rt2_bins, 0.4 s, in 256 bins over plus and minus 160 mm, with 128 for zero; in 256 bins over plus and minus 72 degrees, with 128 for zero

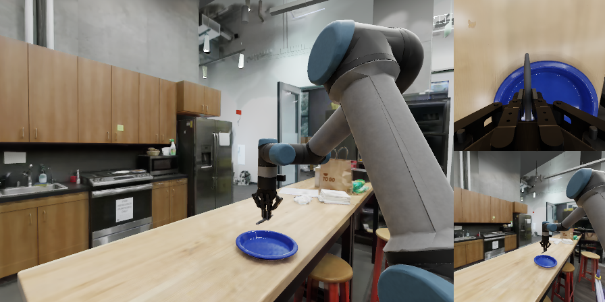R 562 -313 101, -1 1 -100, -100 0 1, 9. Camera 162 468 386, 61 -79 -4, -79 -61 2

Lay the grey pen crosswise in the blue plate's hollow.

0 107 164 99 128 128 128 255
